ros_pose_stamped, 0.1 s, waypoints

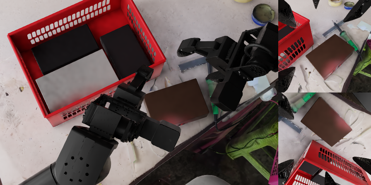R 454 -210 131, 33 36 -87, 63 60 49, 92. L 432 -72 130, 37 -40 -84, -58 60 -55, 92. Camera 155 30 1063, 28 -10 -95, -33 -94 0
right_pose: {position: {x: 0.4538, y: -0.2101, z: 0.1315}, orientation: {x: 0.376, y: 0.891, z: 0.240, w: 0.085}}
right_gripper: {position: 0.0924}
left_pose: {position: {x: 0.4319, y: -0.0723, z: 0.1299}, orientation: {x: -0.359, y: 0.889, z: -0.265, w: 0.103}}
left_gripper: {position: 0.0924}

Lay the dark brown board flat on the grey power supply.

right_pose: {position: {x: 0.4422, y: -0.2293, z: 0.0867}, orientation: {x: 0.390, y: 0.885, z: 0.238, w: 0.083}}
left_pose: {position: {x: 0.4212, y: -0.0845, z: 0.0919}, orientation: {x: -0.336, y: 0.894, z: -0.279, w: 0.103}}
